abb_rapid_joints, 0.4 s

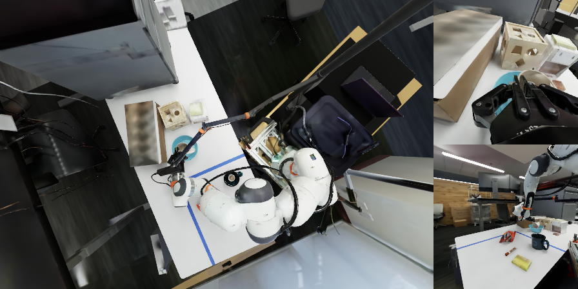R joints -22 50 -19 -96 -64 124 -56, 558 404 122, 75 -47 -46, -44 -88 19, 11. Camera 377 223 1081, 3 -2 -100, -70 -71 0
MoveAbsJ [-21.5,50.0,-18.9,-96.1,-63.6,124.0,-55.5], vmax, fine, tool0;
g_MoveTo 10.7;

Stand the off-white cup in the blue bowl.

MoveAbsJ [-23.3,51.9,-17.7,-93.4,-61.3,125.4,-58.2], vmax, fine, tool0;
g_MoveTo 40.0;
